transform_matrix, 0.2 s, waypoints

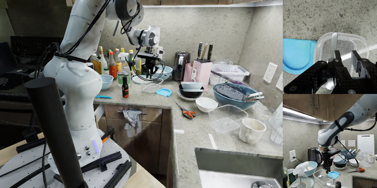R 611 167 120, -13 -2 -99, -28 96 2, 25. Camera -192 -524 544, 64 61 -47, 69 -72 0
matrix: -0.951 -0.278 -0.133 0.611 -0.278 0.960 -0.017 0.167 0.133 0.021 -0.991 0.120; gripper: 0.025

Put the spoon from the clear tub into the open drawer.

matrix: -0.954 -0.263 -0.142 0.629 -0.258 0.965 -0.051 0.161 0.150 -0.012 -0.989 0.101
